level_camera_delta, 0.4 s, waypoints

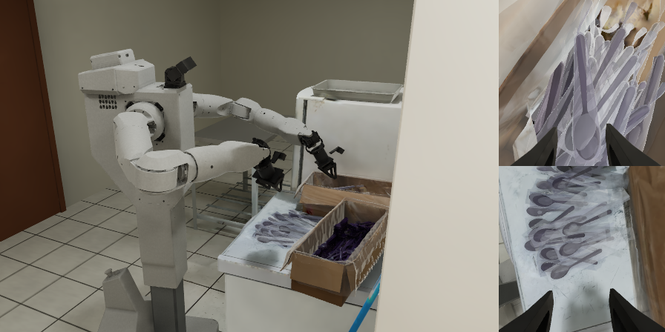R 95 654 1548, 33 84 43, 79 1 -62, 46. L 390 752 1922, 52 85 -3, 16 -14 -98, 39. Base. Head 6 55. Camera 917, 0 34 94, 100 0 0

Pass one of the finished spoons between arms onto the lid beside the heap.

R500500500500500500499 L532557498499500500483 B500500500 E500500
